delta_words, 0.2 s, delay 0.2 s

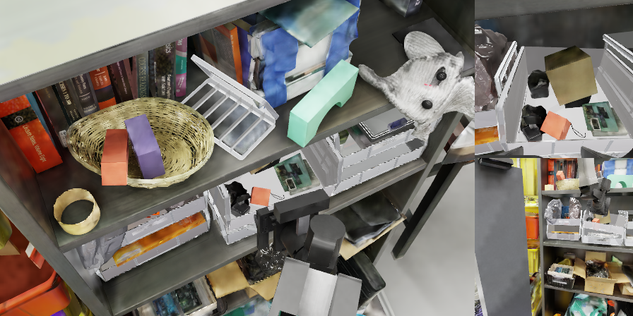R 70 916 439, -36 29 89, 93 8 35, 70. Camera 1134, 0 85 53, 100 0 0

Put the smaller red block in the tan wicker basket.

R left 8 down 18 away 28 ccw 2 close 1
